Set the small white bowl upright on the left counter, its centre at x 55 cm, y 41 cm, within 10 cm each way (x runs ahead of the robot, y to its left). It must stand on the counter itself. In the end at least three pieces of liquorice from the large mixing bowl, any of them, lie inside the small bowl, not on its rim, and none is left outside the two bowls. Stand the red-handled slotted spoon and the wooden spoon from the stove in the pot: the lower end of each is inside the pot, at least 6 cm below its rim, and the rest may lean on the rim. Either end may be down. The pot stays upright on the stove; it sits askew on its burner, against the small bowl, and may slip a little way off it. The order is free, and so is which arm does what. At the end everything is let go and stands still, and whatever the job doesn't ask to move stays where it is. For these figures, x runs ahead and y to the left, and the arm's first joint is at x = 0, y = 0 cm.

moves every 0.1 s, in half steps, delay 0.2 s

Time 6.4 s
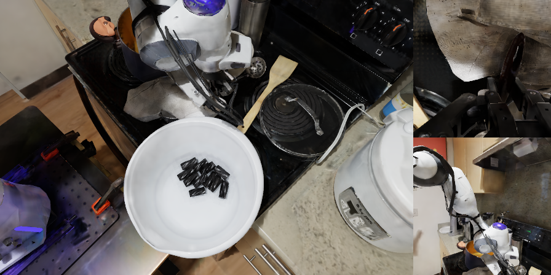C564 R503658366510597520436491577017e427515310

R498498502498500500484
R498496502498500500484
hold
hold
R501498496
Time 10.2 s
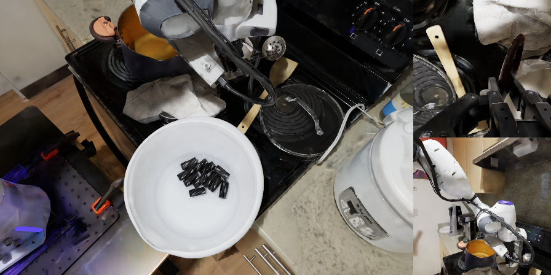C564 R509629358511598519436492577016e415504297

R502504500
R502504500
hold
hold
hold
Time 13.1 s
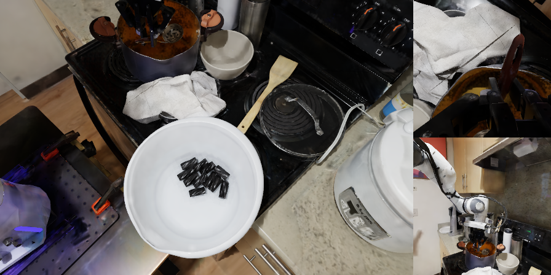C564 R461629377493596474403500526016e408504304

R499532518494500501490
R496510511
R496498510
R493496507
R491496505
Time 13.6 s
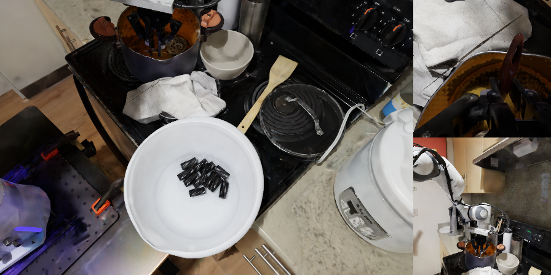C564 R462637379491595470403499525016e414510313

R491498503
R491498503
R496500501
hold
R505500497
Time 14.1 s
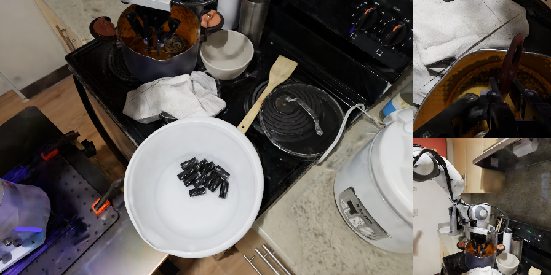C564 R461637380491595469403499525016e413510313

R505500497
R504500499
hold
hold
hold
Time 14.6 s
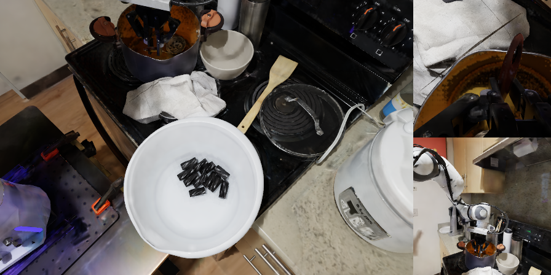C564 R462637380492595469403500526016e413510313

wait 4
R500500500500500500522
R500500500500500500522
R500500500500500500522
R500500500500500500514
R498502500500500500505
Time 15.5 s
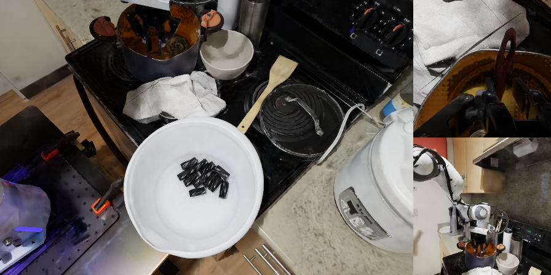C564 R461637380492595469403500526033e413510313

R498502498
R498502498
R498500498
R498500500
R498500500
R498500500
R500500498
R500500498
hold
R501482504
R502464511
R513424520
R524390526502502498500
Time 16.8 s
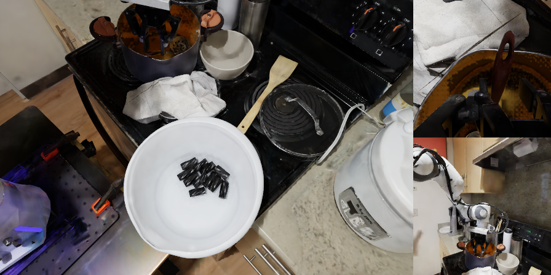C564 R461636380491595469403500526038e413509313

R562388505506506499500
R597398478509512497500
R631430445510516500500
R651456424512516500500
R658474417514518500500
